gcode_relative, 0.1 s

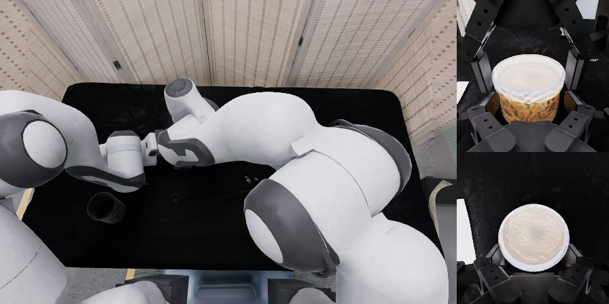R 516 130 58, 0 0 -100, -95 -32 0, 82. L 514 128 27, 27 -90 -35, -96 -29 0, 85. Camera 133 -9 861, 41 2 -91, 4 -100 -1

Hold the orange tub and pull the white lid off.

T1 G91 G1 X0.0 Y0.0 Z0.0 A0.1 B0.1 C-0.1 S42.0
T2 G91 G1 X0.5 Y-0.8 Z0.2 A0.1 B0.1 C0.1 S85.0
